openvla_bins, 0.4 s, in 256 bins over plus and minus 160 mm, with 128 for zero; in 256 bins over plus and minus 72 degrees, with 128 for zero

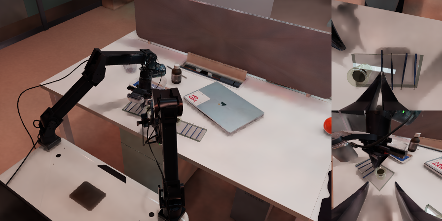R -56 13 1400, -25 -37 90, 97 -16 20, 58. L -106 -16 1475, -12 90 42, -90 -28 34, 2. Camera 940, 0 -78 -63

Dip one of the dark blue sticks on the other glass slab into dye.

128 128 128 128 128 128 169 128 128 128 128 128 128 40
